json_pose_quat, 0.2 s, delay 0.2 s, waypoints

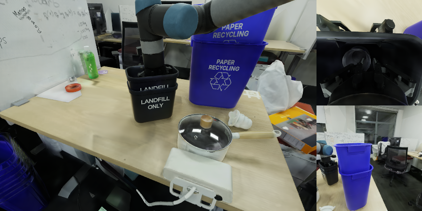R 737 119 135, 0 -12 -99, -37 -92 12, 28. Camera 321 445 406, 65 -52 -55, -62 -79 1
{"arm": {"position": [0.737, 0.119, 0.135], "rotation": [0.062, 0.980, -0.187, 0.010], "gripper": 0.028}}

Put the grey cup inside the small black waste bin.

{"arm": {"position": [0.738, 0.119, 0.235], "rotation": [0.061, 0.980, -0.187, 0.012], "gripper": 0.068}}
